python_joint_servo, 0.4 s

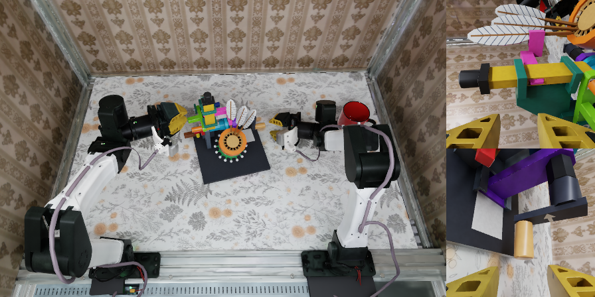R joints -1 116 56 20 -60 -101, 430 -149 79, 36 87 -32, 50 11 86, 36. L joints -10 75 49 11 57 104, 339 123 278, 41 -90 -15, -6 14 -99, 26. Camera -161 0 965, 50 2 -87, 0 -100 -2
right.servo_j([-0.012, 2.022, 0.985, 0.356, -1.047, -1.757])
right.gripper.move(0.036)
left.servo_j([-0.169, 1.312, 0.855, 0.188, 1.002, 1.816])
left.gripper.move(0.026)

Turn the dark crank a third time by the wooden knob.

right.servo_j([0.053, 2.080, 1.013, 0.472, -0.988, -1.666])
right.gripper.move(0.037)
